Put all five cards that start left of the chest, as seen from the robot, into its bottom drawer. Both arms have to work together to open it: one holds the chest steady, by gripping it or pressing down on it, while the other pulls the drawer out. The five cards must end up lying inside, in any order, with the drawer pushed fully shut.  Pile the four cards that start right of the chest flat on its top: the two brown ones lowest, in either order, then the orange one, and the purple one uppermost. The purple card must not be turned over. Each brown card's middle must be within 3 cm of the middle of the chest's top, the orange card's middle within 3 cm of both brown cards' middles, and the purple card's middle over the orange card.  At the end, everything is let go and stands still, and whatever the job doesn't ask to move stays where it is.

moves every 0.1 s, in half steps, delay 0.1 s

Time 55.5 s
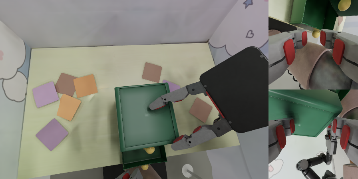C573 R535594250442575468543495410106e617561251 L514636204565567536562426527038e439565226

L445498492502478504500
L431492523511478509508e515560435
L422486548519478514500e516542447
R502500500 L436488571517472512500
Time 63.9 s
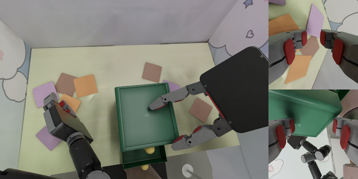C573 R535594250442575468543495410106e617561251 L433643276445563555456422544041e430576221

hold
hold
L500500500500500500507
hold
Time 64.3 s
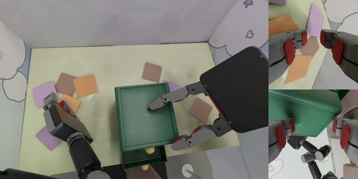C573 R535594250442575468543495410106e617561251 L433643276445563555456422544040e430576221

hold
L498502500
L500504500500500500507
L500504500
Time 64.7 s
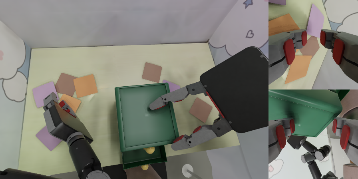C573 R535594250442575468543495410106e617561251 L433643276445563555456422544040e430576222

L500506500e502482516
L500506500500500500507e504478521
L498502502500502502505
L498502502
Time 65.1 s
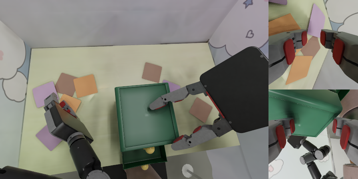C573 R535594250442575468543495410106e617561251 L433645276445563555456422545039e430573224

L500504500
L500506500500500500508e505486511
L500506500e505484513
R500500500 L500502502
